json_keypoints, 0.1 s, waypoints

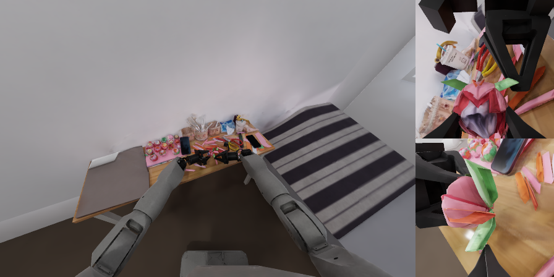R 657 0 76, 11 94 -31, 80 -27 -53, 0. L 671 47 103, 49 -85 -19, -58 -16 -80, 36. Base. Camera 158 59 797, 69 0 -73, 0 -100 1
{"right": {"points": [643.4, -113.4, 113.2, 649.0, 2.6, 81.3, 665.1, -2.8, 70.7]}, "left": {"points": [611.3, 148.7, 125.7, 654.3, 42.2, 80.8, 686.7, 51.2, 126.0]}, "base": [0.0, 0.0, 0.000]}

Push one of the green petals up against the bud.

{"right": {"points": [638.4, -104.0, 117.7, 643.5, 12.3, 87.0, 659.7, 7.1, 76.4]}, "left": {"points": [610.6, 144.2, 124.5, 652.3, 36.8, 80.7, 684.6, 45.7, 125.6]}}
